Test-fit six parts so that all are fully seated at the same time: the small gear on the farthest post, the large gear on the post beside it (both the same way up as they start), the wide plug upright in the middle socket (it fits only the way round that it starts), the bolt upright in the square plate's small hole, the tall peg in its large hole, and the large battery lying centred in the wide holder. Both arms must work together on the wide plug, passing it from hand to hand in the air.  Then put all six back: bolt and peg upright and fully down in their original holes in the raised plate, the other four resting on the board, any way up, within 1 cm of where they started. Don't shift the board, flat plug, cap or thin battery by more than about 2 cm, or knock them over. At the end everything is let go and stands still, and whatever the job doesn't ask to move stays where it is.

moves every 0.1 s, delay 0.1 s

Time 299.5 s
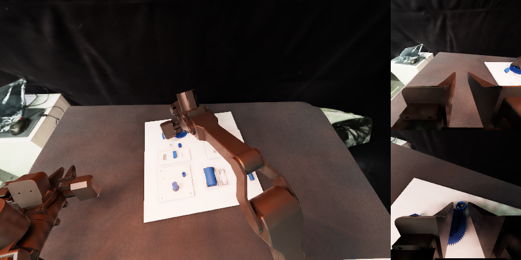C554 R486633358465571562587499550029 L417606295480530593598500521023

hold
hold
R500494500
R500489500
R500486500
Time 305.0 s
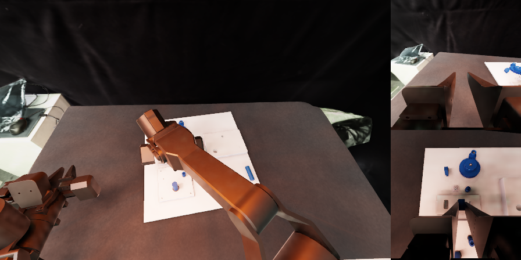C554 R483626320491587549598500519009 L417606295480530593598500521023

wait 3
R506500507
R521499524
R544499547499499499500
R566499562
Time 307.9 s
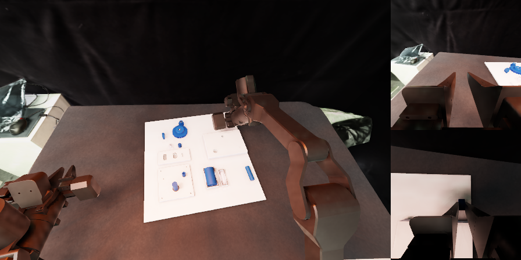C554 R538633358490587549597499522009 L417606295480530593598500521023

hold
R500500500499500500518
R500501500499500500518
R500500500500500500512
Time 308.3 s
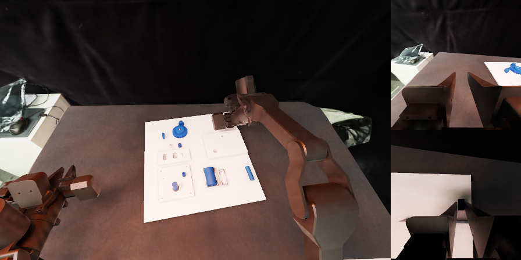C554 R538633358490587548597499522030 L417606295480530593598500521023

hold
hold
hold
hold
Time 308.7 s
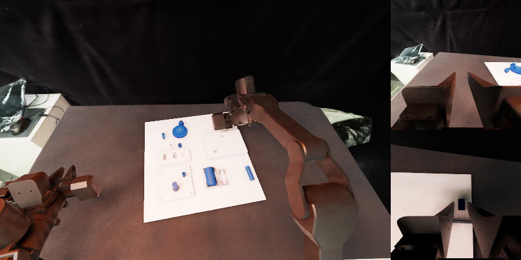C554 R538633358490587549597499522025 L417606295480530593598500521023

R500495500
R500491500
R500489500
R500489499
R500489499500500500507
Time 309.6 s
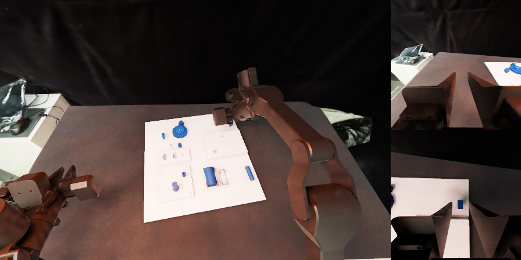C554 R538627358490587549597499522033 L417606295480530593598500521023

hold
hold
hold
R489500501502499501500
R461500503506495501500
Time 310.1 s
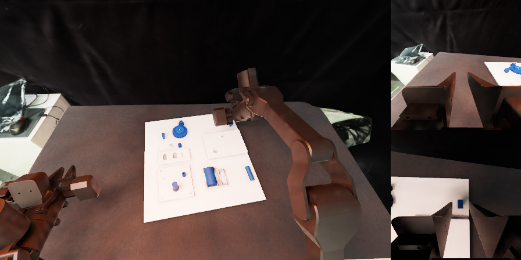C554 R538627358489586549597499522033 L417606295480530593598500521023

R427501501511489503500
R403500494514486504500
R399500486514485505500
R412498482512487506500
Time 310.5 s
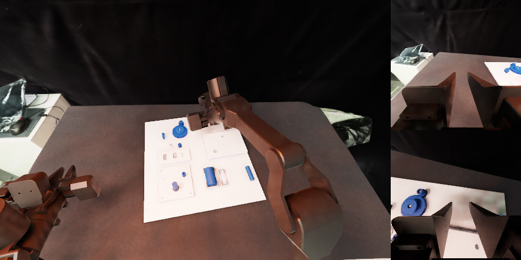C554 R503627356476576560592499539033 L417606295480530593598500521023

R443498485508492504500
R477499493503497502500
R496500499
hold
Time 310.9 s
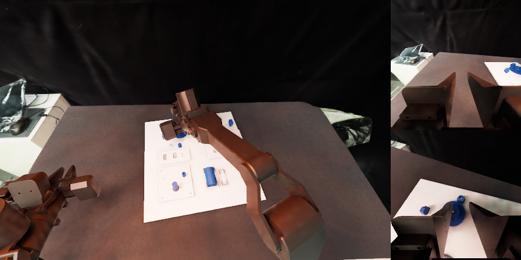C554 R489627353469571563589499545033 L417606295480530593598500521023

hold
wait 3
R498503503
R497507506
R496509507
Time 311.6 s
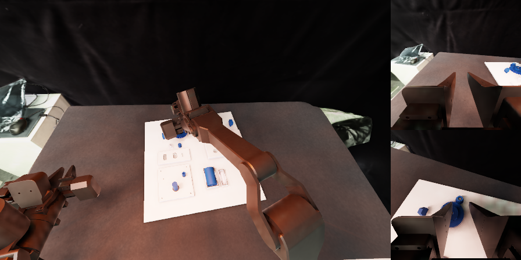C554 R488628354468571563589499545033 L417606295480530593598500521023

R496509507
R496508508
R496507508
R497506504
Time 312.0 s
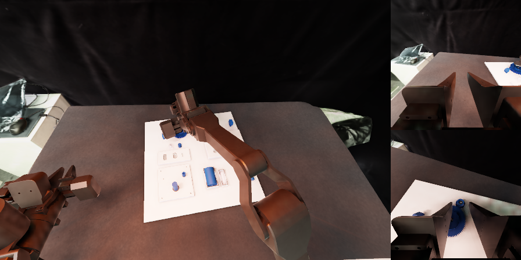C554 R487631357468571563589499545033 L417606295480530593598500521023

R499504504
R498504504
R499503503
R500501501
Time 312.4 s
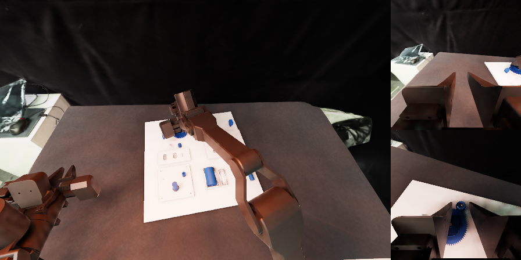C554 R486633358468571563589499545033 L417606295480530593598500521023

R500500500500500500475
R500500501500500500475
R500501500500500500489
hold
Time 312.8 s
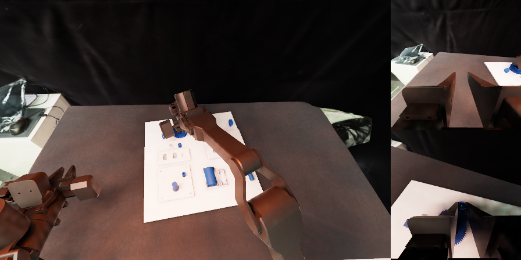C554 R486633358469571563589499545012 L417606295480530593598500521023

hold
hold
R500494500500500500505
R500489500
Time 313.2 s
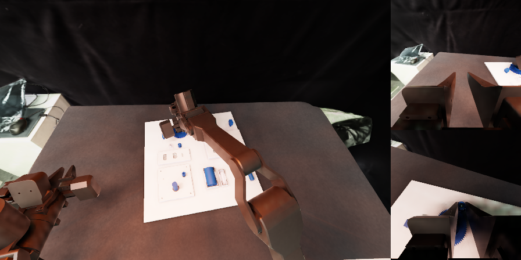C554 R486633358469571563589499545012 L417606295480530593598500521023

R500487500
R500485500
R501486500
R501486500
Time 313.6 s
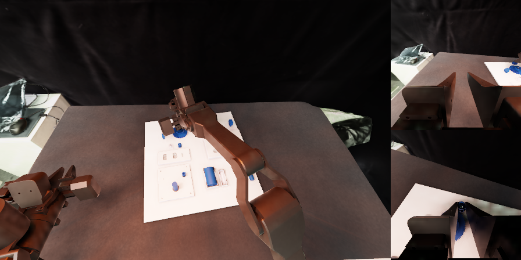C554 R486627358469571563589499545012 L417606295480530593598500521023

R501491500
R500497500
hold
hold
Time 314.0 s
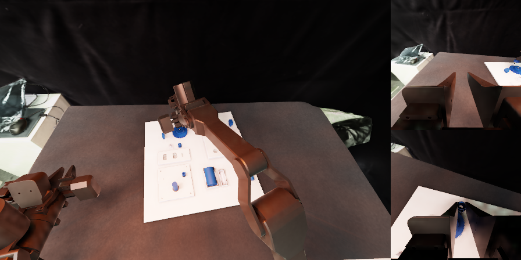C554 R486625358469571563589499545012 L417606295480530593598500521023

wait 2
R503500500
R513502499500502500500
R528504497500505500500
R539508495500506500500
R544510491499506500500
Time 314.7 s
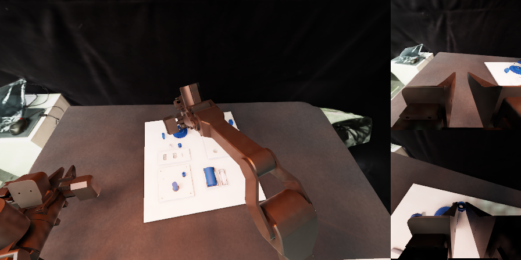C554 R495627357471571565591499541012 L417606295480530593598500521023

R545510487499507500500
R542510485500507500500
R534508486500505500500
R521505490500503500500
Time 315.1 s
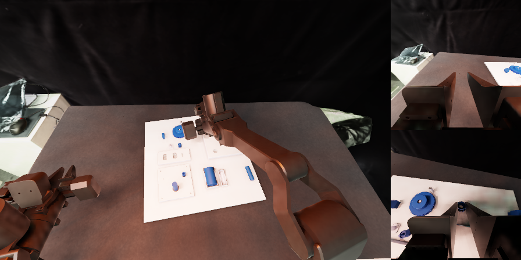C554 R512630352477571567594499533012 L417606295480530593598500521023

R508501495
R502501498
hold
hold
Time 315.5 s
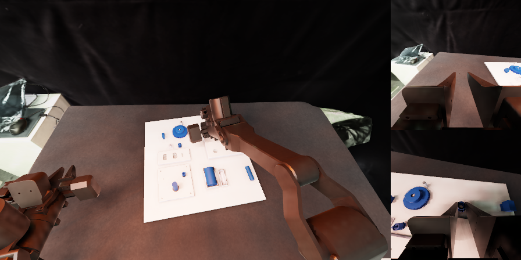C554 R514630350478571567595499532012 L417606295480530593598500521023

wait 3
R500503500
R500506500
R500506500
R500507500
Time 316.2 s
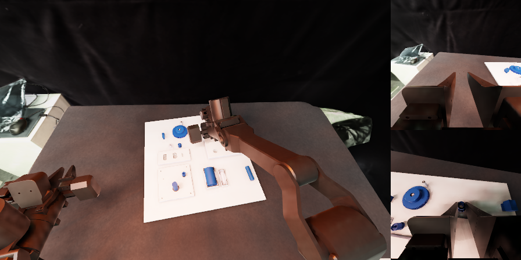C554 R514632350478571567595499532012 L417606295480530593598500521023

R500506501
R500504500
hold
hold
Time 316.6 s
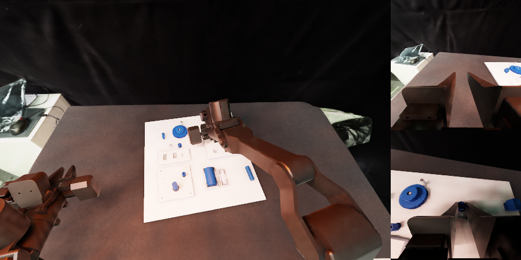C554 R514633350478571567595499532012 L417606295480530593598500521023

R500500500499500499519
R500500500499500499519
R500500501500500500511
hold
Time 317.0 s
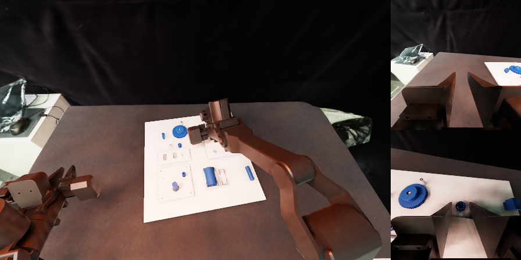C554 R514633350478571567595499532029 L417606295480530593598500521023

hold
hold
hold
R500495500
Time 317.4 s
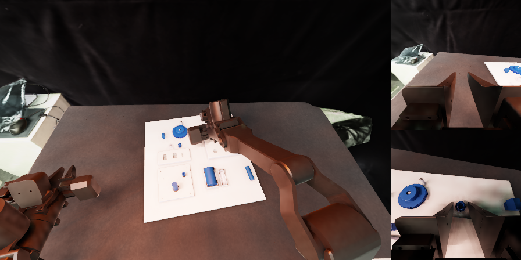C554 R514633350478571567595499532029 L417606295480530593598500521023

R500491500
R499488500500500500521
R499486500500500500521
R500492500500500500510
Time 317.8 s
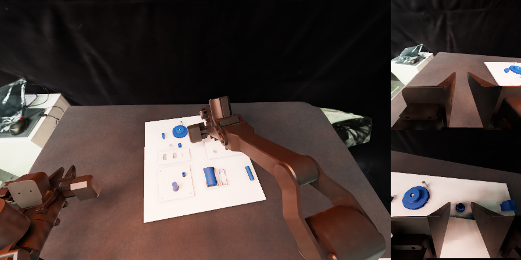C554 R514629350478571567595499532053 L417606295480530593598500521023

R500498499
hold
hold
hold
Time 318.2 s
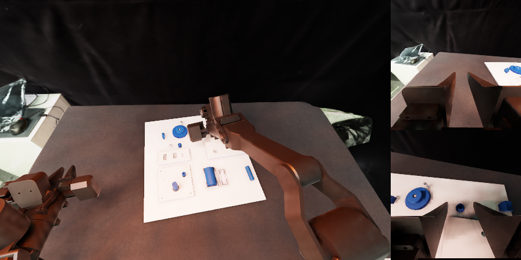C554 R514629350478571567595499532050 L417606295480530593598500521023

hold
R492500499499499499500
R472498498496495498500
R450495493494490498500
R438494486492487497500
R443496483492489497500
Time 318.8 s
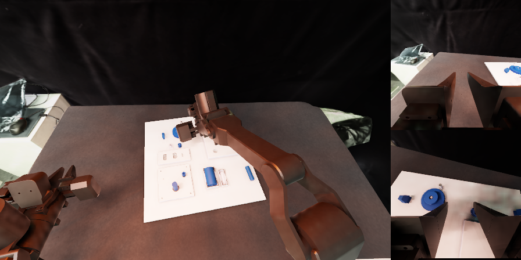C554 R497627348473577559591499542050 L417606295480530593598500521023

R461496486495492498500
R484499494498497499500
hold
hold
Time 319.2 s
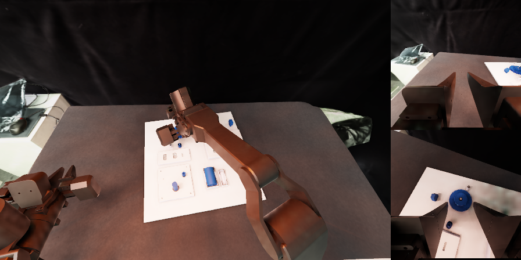C554 R487627344471580553587499549050 L417606295480530593598500521023

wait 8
R499503503
R497506504
R497509505
R497510505
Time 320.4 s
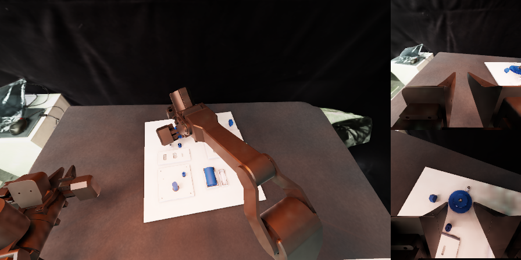C554 R487629345471580553587499548050 L417606295480530593598500521023

R497510506
R496509506
R497507505
R497506504
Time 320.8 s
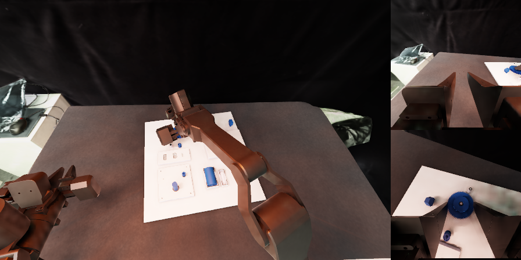C554 R485632348471580553588499548050 L417606295480530593598500521023

R499504502
R499502500
R500501499500500500473
R500501499500500500473
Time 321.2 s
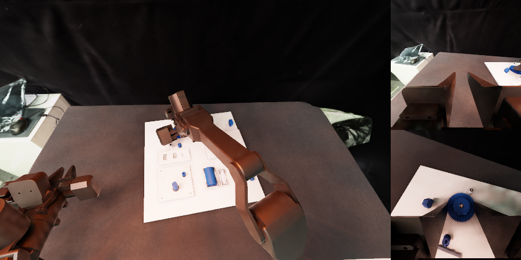C554 R485633348471580553588499548037 L417606295480530593598500521023

R501501500499500500486
R501501500499500500494
R500500500500500500494
R500501499500500500494
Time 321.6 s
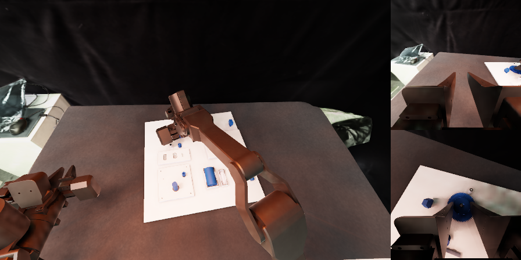C554 R485633348471580553588500548030 L417606295480530593598500521023

R500496500500500500504
R500490500
R500486500
R500485500
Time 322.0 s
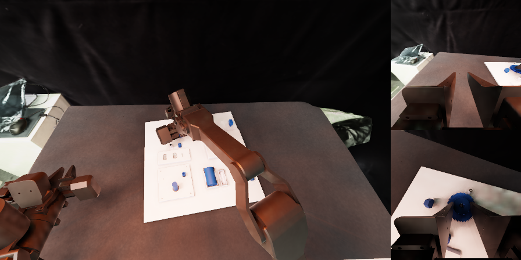C554 R485631348471580553588500548030 L417606295480530593598500521023

R500485500
R500486500
R500485500
R500485500
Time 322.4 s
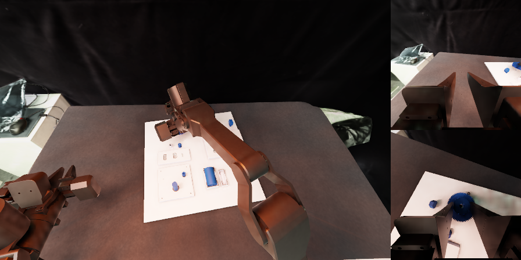C554 R485625348471580553588500548030 L417606295480530593598500521023

R500491500
R500496500
hold
hold
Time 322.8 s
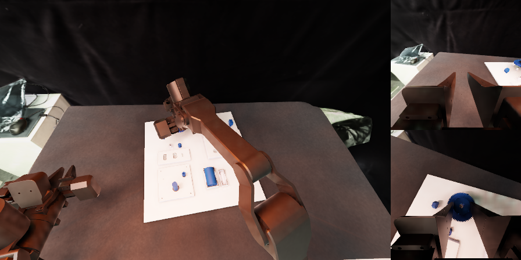C554 R486623348472580553588500548030 L417606295480530593598500521023

R522502511500504500500
R572507531500514500500
R613510542500522500500
R602509532500520499500
R548504512500510499500
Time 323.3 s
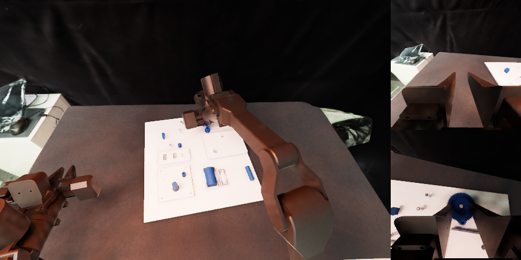C554 R521626361485580558597499525030 L417606295480530593598500521023

R507500501
R497499499
hold
hold
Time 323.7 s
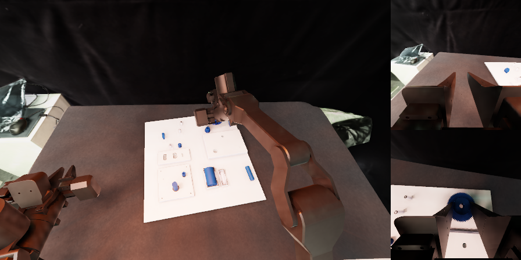C554 R522627361486580558597499525030 L417606295480530593598500521023

hold
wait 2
R499505500
R499509501
R500509500
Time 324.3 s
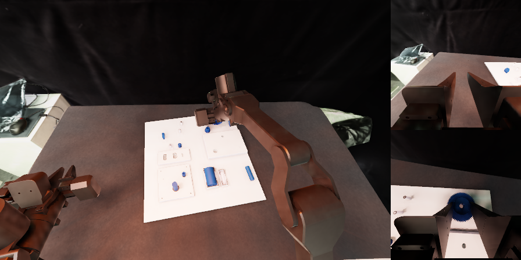C554 R522628361486580558597499525030 L417606295480530593598500521023

R500508500
R500508500
R500508500500499501500
R500507500
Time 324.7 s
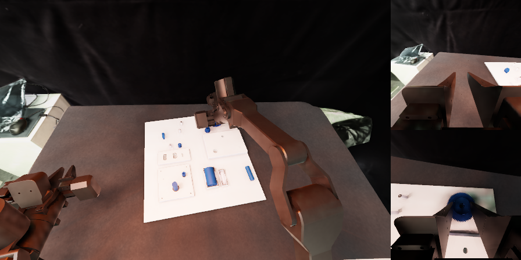C554 R521631361486580558597499525030 L417606295480530593598500521023

R500506501
R500506501
R500505500
R501503500
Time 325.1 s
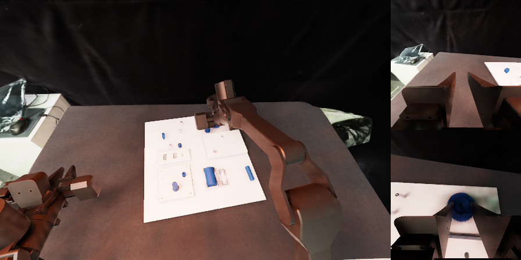C554 R521633361485580558597500526030 L417606295480530593598500521023

hold
R501500500500500500518
R500500500500500500518
R500501500500500499512
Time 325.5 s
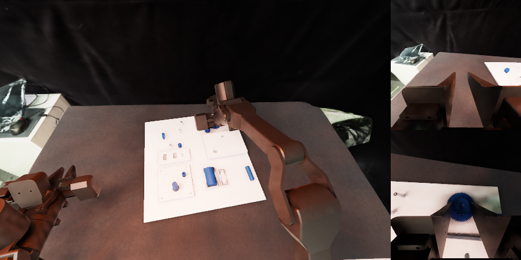C554 R521633361485580558597500526050 L417606295480530593598500521023

hold
hold
hold
hold
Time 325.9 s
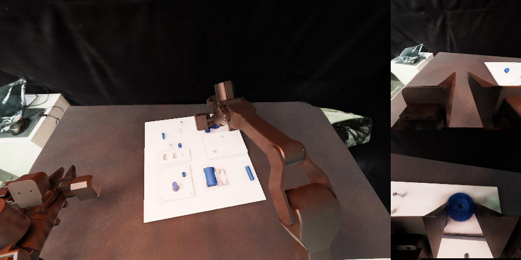C554 R522633361485580558597500525047 L417606295480530593598500521023

R500495500
R500490500
R499487500501500501486
R500487500501500501486
R500492500
